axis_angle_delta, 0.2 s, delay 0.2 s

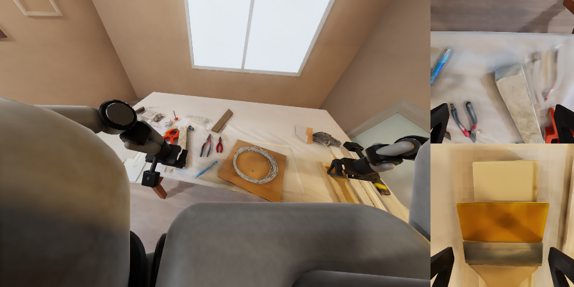R 335 -481 39, 26 -5 -97, -20 -98 0, 79. L 339 224 112, 25 -6 -97, 20 98 -1, 89. Base. Camera 64 60 502, 70 0 -72, 1 -100 1

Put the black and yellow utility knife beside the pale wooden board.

right position: 0.5 -2.3 4.2; rotation: -0.06 -0.91 -0.42 1.3; gripper: 5.4
left position: 0.0 0.0 0.0; rotation: 0.43 -0.37 -0.82 0.1; gripper: 9.0
